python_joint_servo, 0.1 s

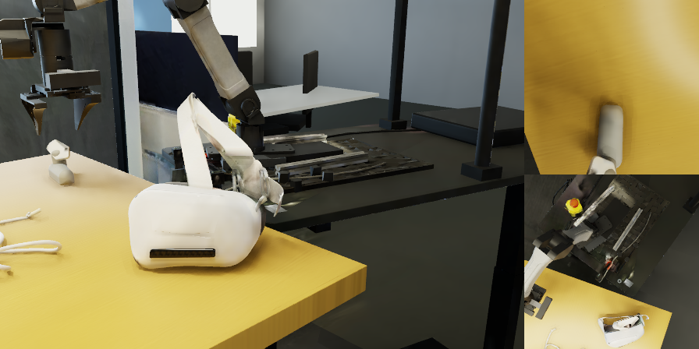R joints -74 119 103 -74 0 -101, 73 -404 117, 0 1 -100, 46 -89 -1, 74. Camera 1223 -171 347, -95 15 -29, 16 99 0
arm.servo_j([-1.288, 2.085, 1.800, -1.295, -0.002, -1.770])
arm.gripper.move(0.074)

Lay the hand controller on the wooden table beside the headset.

arm.servo_j([-1.289, 2.086, 1.794, -1.293, -0.004, -1.771])
arm.gripper.move(0.073)
